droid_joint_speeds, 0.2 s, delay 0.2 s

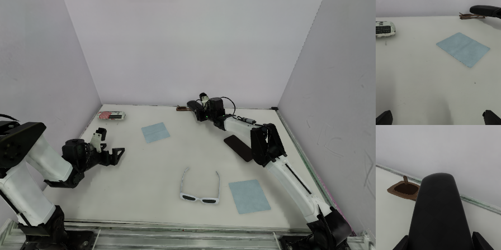R joints 27 169 144 2 0 0, 672 -60 52, 83 42 -37, 45 -89 0, 61. L joints -1 98 14 60 18 1, 357 340 68, 86 -33 -38, -32 -94 9, 95. Camera -172 9 674, 75 0 -66, 2 -100 2

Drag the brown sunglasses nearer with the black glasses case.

[0.04, -0.36, -0.45, -0.11, 0.03, 0.03, 0.79, 0.00, 0.00, 0.00, 0.00, 0.00, 0.00, 0.00]
